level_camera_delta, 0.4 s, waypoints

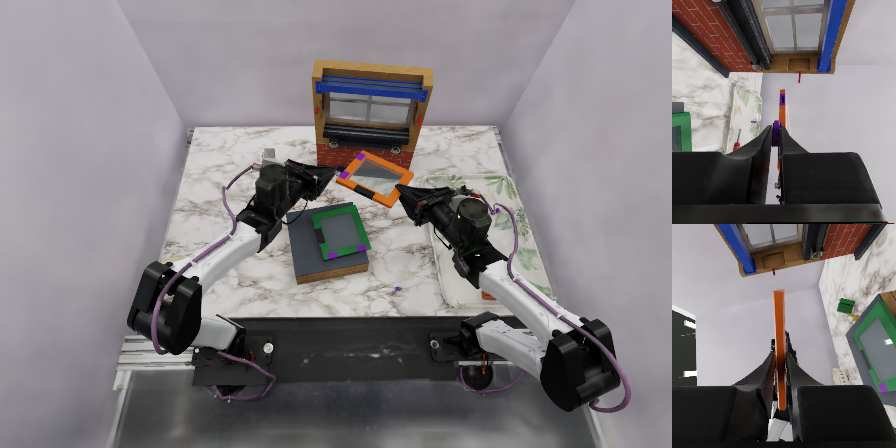R 161 690 488, -49 10 87, -7 98 -16, 10. L -14 689 545, 51 18 84, 16 -98 11, 9. Camera 949, 0 87 50, 100 0 0

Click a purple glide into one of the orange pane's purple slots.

R500500500500500500490 L502500496500501500491
